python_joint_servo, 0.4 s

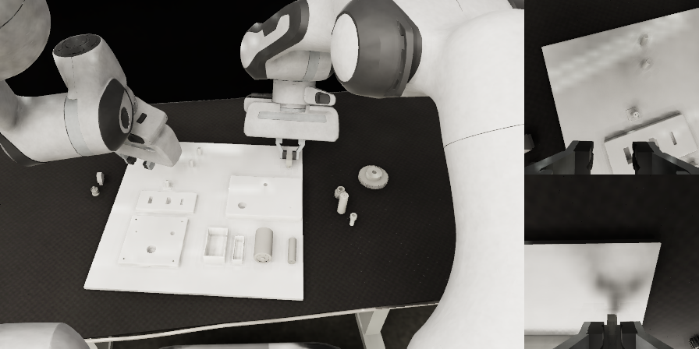R joints 6 55 6 -80 6 103 60, 588 -111 35, -54 9 -84, -14 -99 -1, 12. L joints 9 23 -14 -136 -4 166 72, 529 193 93, 13 -12 -98, -44 -90 5, 28. Camera -122 3 726, 69 -5 -73, -7 -100 0
right.servo_j([0.103, 0.952, 0.099, -1.403, 0.111, 1.802, 1.049])
right.gripper.move(0.012)
left.servo_j([0.158, 0.402, -0.244, -2.368, -0.073, 2.896, 1.250])
left.gripper.move(0.028)

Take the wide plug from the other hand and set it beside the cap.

right.servo_j([0.108, 0.860, 0.119, -1.500, 0.248, 1.818, 1.216])
right.gripper.move(0.000)
left.servo_j([0.297, 0.347, -0.464, -2.456, -0.153, 2.990, 1.461])
left.gripper.move(0.030)
